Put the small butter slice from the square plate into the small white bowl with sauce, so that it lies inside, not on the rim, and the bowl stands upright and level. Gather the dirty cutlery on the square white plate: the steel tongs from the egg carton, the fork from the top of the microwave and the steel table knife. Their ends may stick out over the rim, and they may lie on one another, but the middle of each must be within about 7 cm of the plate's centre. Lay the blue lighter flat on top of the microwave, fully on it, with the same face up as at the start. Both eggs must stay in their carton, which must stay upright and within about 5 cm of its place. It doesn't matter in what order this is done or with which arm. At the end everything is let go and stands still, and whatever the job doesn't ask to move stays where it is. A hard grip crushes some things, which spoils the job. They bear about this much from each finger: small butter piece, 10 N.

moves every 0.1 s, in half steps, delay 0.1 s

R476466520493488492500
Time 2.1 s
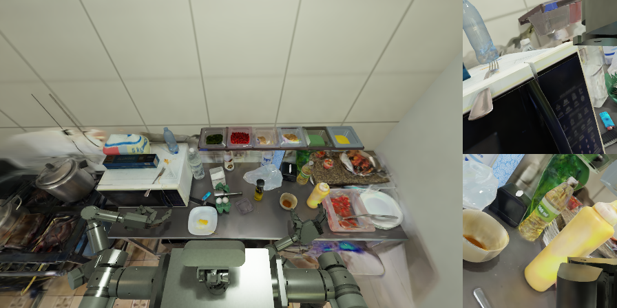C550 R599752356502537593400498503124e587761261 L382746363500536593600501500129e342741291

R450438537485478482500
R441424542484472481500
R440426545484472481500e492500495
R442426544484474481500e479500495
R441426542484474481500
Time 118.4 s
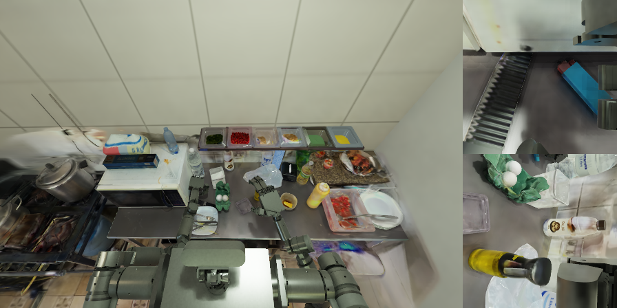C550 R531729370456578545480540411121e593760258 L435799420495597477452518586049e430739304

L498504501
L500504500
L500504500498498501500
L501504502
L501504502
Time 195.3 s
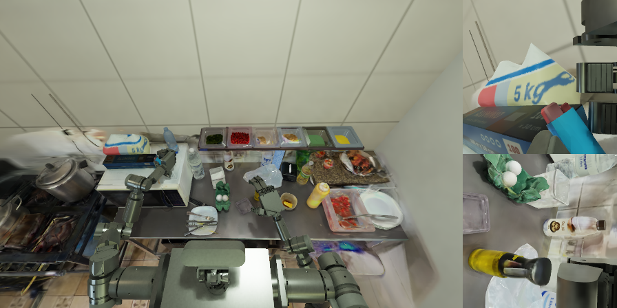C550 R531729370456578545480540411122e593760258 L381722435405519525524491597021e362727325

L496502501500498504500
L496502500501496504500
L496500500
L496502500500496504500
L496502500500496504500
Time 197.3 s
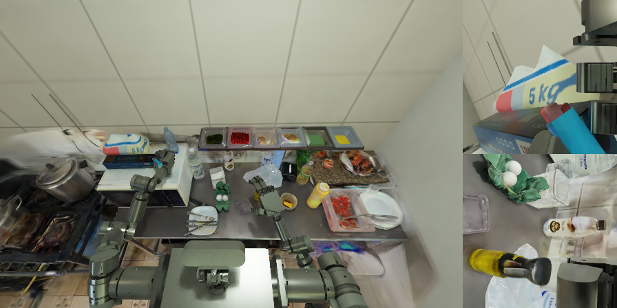C550 R531729370456578545480540411122e593760258 L377723435402508516515492598021e366728326

L502504499
L502504499
L503504501
L501506502
L500506500
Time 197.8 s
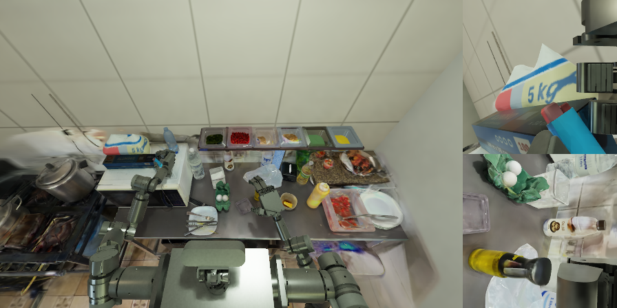C550 R531729370456578545480540411122e593760258 L378724436402508516515492598021e366729326

hold
L502504499
L500500500
L500500500
hold
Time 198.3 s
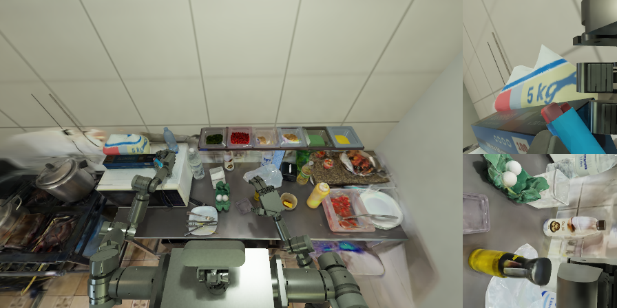C550 R531729370456578545480540411122e593760258 L378724436402507516515491598021e367729326

hold
L499498498
L499496498
L501498497
L500500496
L500500496
L500500496
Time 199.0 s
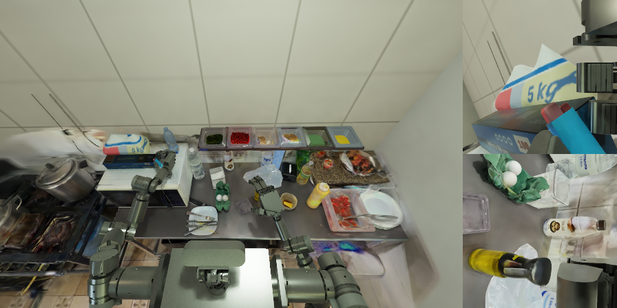C550 R531729370456578545480540411122e593760258 L378724435402508516515491598021e367729326

L500500496
L498500494
hold
L500502500
hold
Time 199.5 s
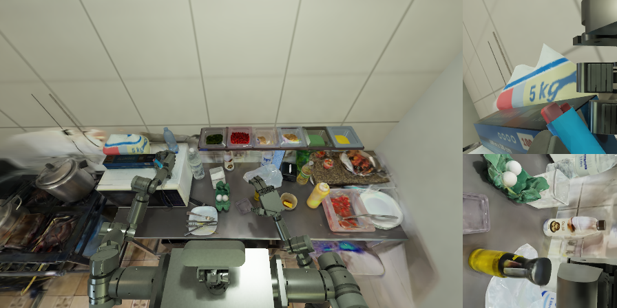C550 R531729370456578545480540411122e593760258 L378724434402508516516492598021e366730325

hold
hold
L500502500500500500511
L500502500500500500511
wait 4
L500500500500500500510
L500500500500500500510
